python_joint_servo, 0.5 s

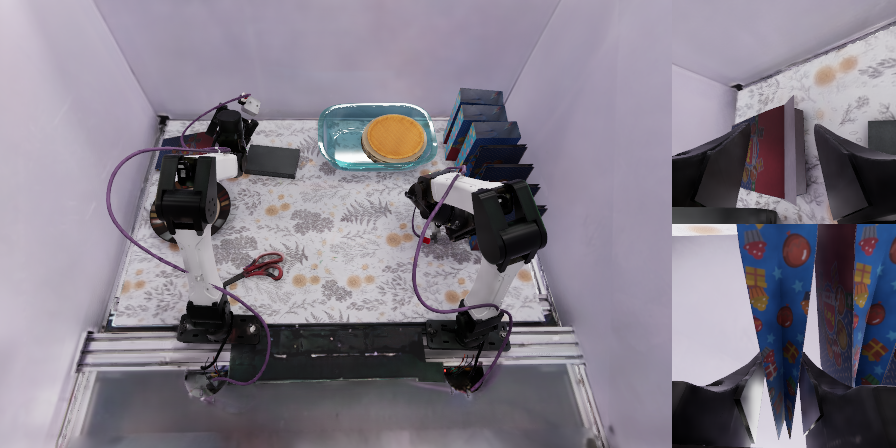R joints 20 104 59 -69 54 -59, 261 -376 126, 5 -85 -53, 100 3 3, 29. L joints -2 117 70 30 -17 34, 562 359 121, 92 27 -30, 4 -79 -61, 63. Camera -220 27 942, 49 0 -87, 2 -100 1
right.servo_j([0.352, 1.811, 1.030, -1.212, 0.940, -1.025])
right.gripper.move(0.029)
left.servo_j([-0.032, 2.051, 1.215, 0.525, -0.295, 0.597])
left.gripper.move(0.063)

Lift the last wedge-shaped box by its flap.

right.servo_j([0.350, 1.820, 1.034, -1.203, 0.939, -1.015])
right.gripper.move(0.052)
left.servo_j([-0.083, 2.100, 1.365, 0.278, -0.468, 0.601])
left.gripper.move(0.055)
